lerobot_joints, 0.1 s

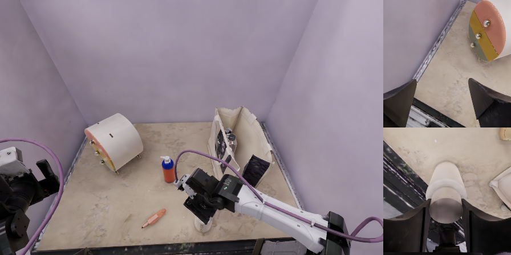R joints 53 74 63 -58 1 1, 153 -104 141, 22 27 -94, 79 -61 1, 46. L joints 30 42 71 -54 2 1, 190 409 329, 80 43 -43, 47 -88 0, 87. Camera -86 -33 839, 70 -5 -71, -5 -100 2
{"right_j1.pos": 53.2, "right_j2.pos": 73.6, "right_j3.pos": 62.7, "right_j4.pos": -58.1, "right_j5.pos": 1.0, "right_j6.pos": 0.9, "right_grip.pos": 53, "left_j1.pos": 30.1, "left_j2.pos": 41.5, "left_j3.pos": 70.8, "left_j4.pos": -53.9, "left_j5.pos": 1.9, "left_j6.pos": 0.6, "left_grip.pos": 100}

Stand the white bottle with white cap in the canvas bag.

{"right_j1.pos": 52.6, "right_j2.pos": 73.6, "right_j3.pos": 72.8, "right_j4.pos": -65.2, "right_j5.pos": 0.7, "right_j6.pos": 1.0, "right_grip.pos": 1, "left_j1.pos": 30.1, "left_j2.pos": 41.5, "left_j3.pos": 70.8, "left_j4.pos": -53.9, "left_j5.pos": 1.9, "left_j6.pos": 0.6, "left_grip.pos": 100}
